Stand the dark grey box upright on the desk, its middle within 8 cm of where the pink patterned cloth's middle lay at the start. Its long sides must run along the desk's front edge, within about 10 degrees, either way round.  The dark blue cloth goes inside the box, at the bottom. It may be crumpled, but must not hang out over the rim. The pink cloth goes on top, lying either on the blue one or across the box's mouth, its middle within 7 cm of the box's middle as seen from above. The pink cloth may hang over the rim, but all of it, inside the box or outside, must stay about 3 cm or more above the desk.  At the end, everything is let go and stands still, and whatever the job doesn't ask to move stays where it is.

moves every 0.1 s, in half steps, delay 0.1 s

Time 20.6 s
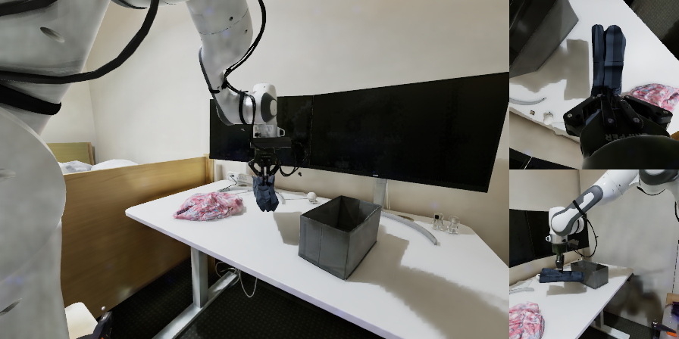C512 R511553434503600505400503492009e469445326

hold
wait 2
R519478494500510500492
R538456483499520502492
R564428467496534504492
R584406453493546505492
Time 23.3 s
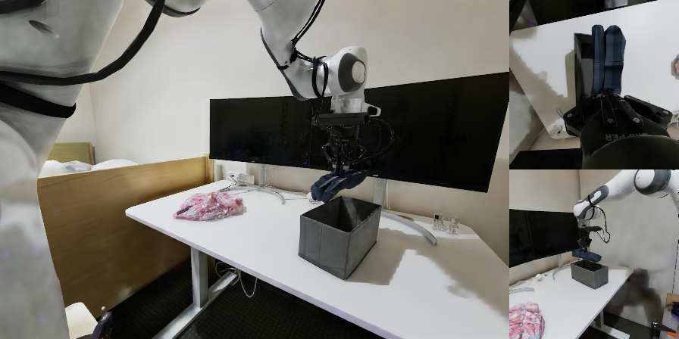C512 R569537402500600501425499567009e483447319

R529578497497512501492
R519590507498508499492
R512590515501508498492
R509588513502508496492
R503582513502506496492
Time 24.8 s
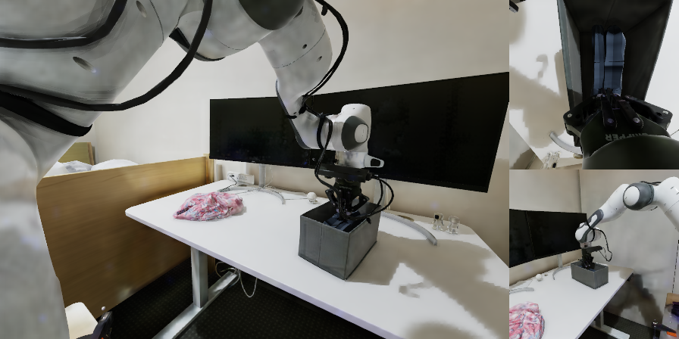C512 R574573400499600499428500570009e492460327

R497522510504506497492
R495522509502506496492
R496522507
R495524509
R495522509
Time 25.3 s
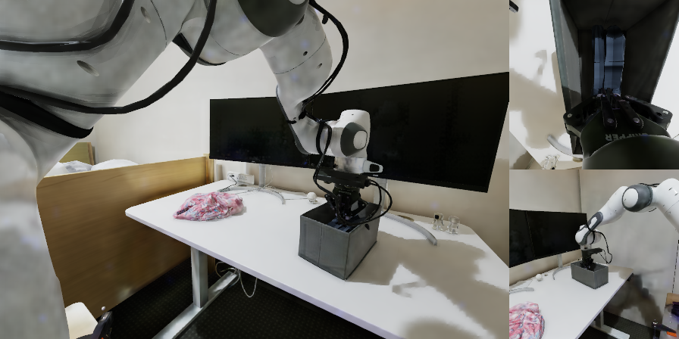C512 R574577401499600500428499570009e493461328

R495516509
R495510509
R496504507
R496502507
R496502507
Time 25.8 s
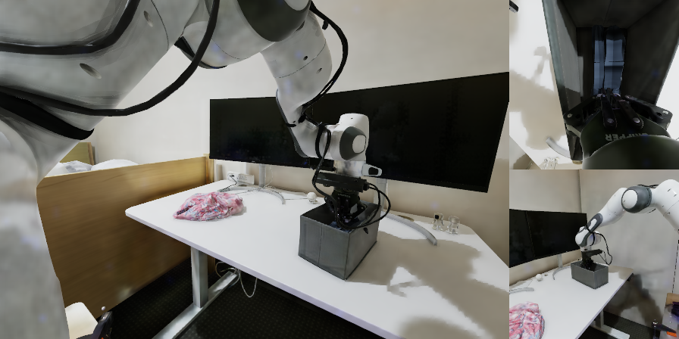C512 R574579401499600500429499570009e493462328

R496502503
hold
R502498496
R503498495
R503496495
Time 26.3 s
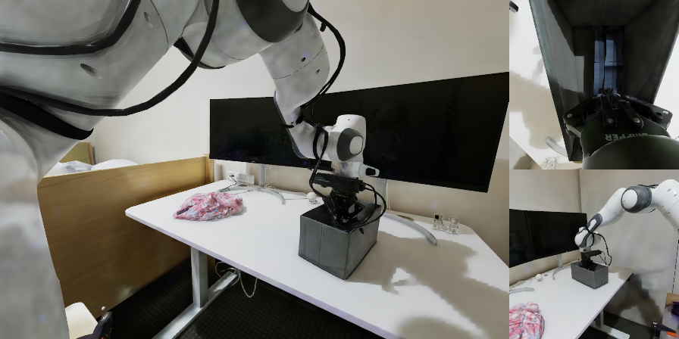C512 R573580402500600501430500572009e493462329

R503496495
R502496496
hold
hold
hold
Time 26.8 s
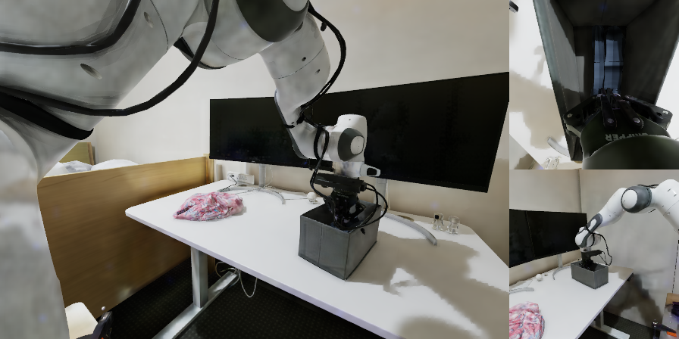C512 R573579402501600501430500572009e493462329

hold
hold
hold
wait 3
R498500499499498502528
R498500499499498502528
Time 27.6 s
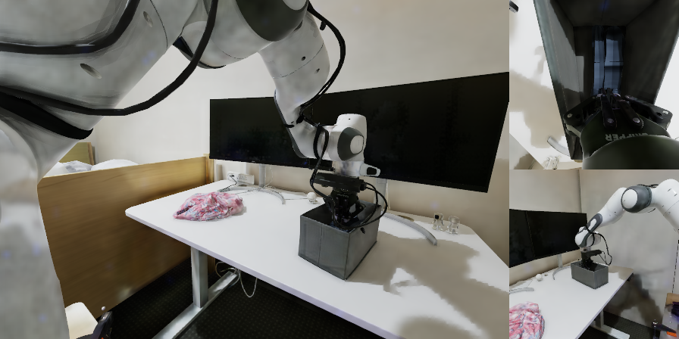C512 R573579402501600501430500572010e493462329

R498500499499498502526
R498502499499498502517
R497504496499498502508
R497506496
R497506496
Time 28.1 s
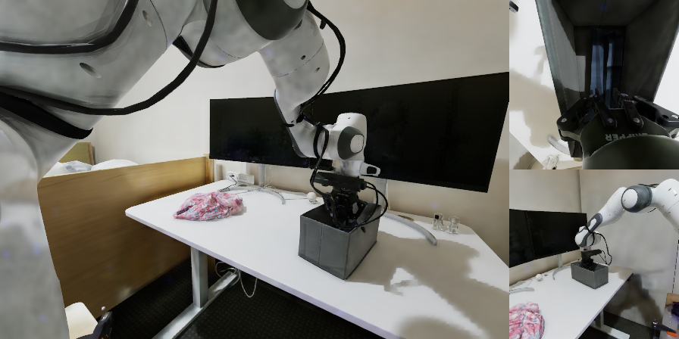C512 R573579402501600501430500571037e493462329

R498504499
hold
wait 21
R502470501
R502440501
R500404500
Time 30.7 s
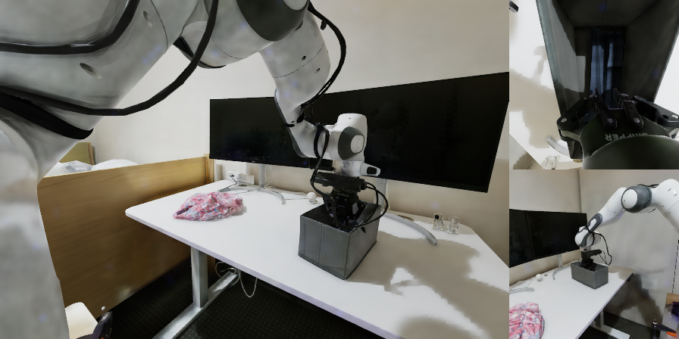C512 R574578402500600501430500571037e493461328

R498376495
R491358495
R482352495
R462356505
R443362516
